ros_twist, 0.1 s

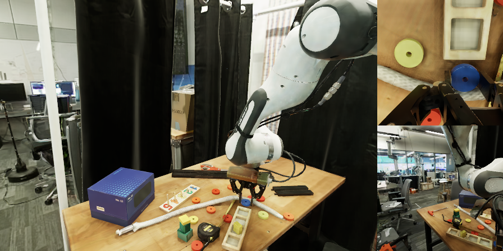R 482 -207 27, 2 -1 -100, 94 33 2, 36. Camera 123 463 531, 69 -68 -25, -70 -71 -1

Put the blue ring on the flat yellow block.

twist: {linear: {x: 0.073, y: 0.204, z: 0.096}, angular: {x: 0.00, y: 0.00, z: 0.00}}
gripper: {position: 0.000}
